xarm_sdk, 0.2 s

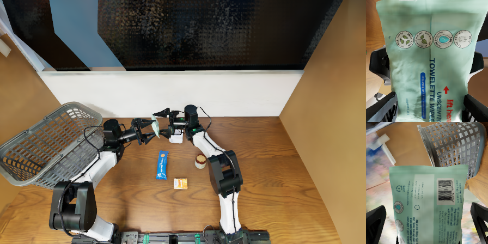R 455 74 307, 8 100 -5, -34 -2 -94, 96. L 417 81 320, 41 -91 -4, 32 9 94, 65. Camera -49 -47 916, 64 -1 -77, -2 -100 0
right.set_servo_cartesian([454.9, 74.1, 306.5, -93.1, 19.8, -5.5])
right.set_gripper_position(841)
left.set_servo_cartesian([416.8, 81.3, 320.5, 92.7, 19.1, 24.9])
left.set_gripper_position(563)

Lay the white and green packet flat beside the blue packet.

right.set_servo_cartesian([454.1, 80.1, 306.5, -93.0, 20.6, -5.8])
right.set_gripper_position(848)
left.set_servo_cartesian([416.8, 81.3, 320.7, 92.7, 19.1, 24.9])
left.set_gripper_position(470)
